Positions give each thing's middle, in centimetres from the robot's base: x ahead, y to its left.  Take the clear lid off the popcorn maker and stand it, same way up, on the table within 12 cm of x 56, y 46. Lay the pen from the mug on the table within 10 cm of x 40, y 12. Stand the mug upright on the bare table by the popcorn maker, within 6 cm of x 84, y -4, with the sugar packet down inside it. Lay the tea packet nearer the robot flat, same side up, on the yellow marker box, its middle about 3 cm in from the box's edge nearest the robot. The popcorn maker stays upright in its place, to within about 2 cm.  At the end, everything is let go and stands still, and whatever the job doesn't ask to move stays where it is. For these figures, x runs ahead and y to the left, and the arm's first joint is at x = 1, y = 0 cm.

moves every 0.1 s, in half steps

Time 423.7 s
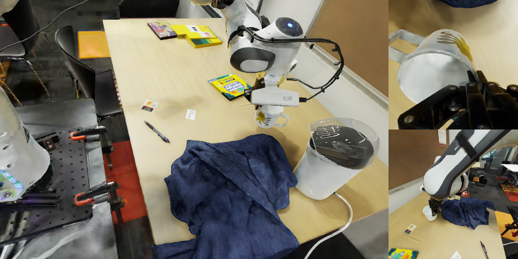C546 R578636413515595526401513509007e472514365

R563538472499510504493
R547552482499508504493
R534560487499506504493
R520552496499504504493
R511538499
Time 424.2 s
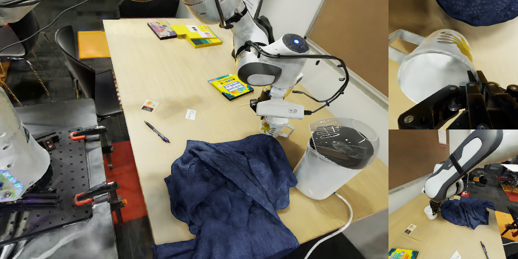C546 R584644410516596525402513512007e477523365

R509520502
R509510502
R507504501
R504502501
R503502500502502504533
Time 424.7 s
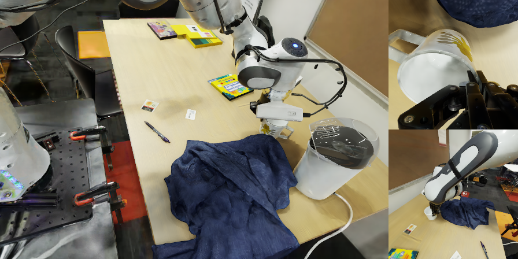C546 R585646410516596525402513512008e478526365

R501500498502502504533
R501500498502502504532
R495506496500502506522
R493510496500502506513
R494510498
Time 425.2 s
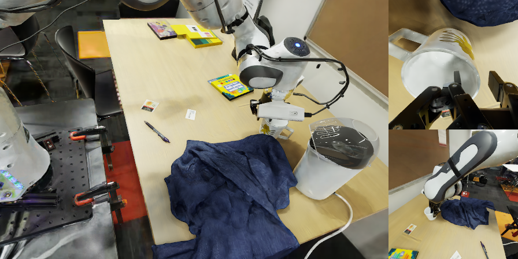C546 R585646410515596526402512513040e478525365

R494484492
R490456487
R485414477
R476378466
R470394467
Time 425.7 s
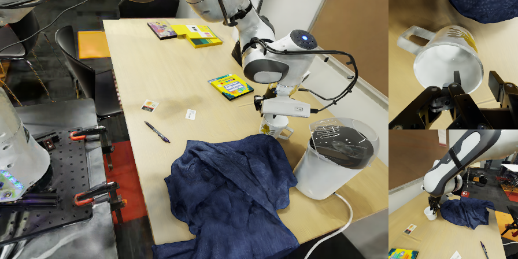C546 R587640409516595526402512514041e477523364

R465424473
R463462479
R465490483
R469500484
R473498488
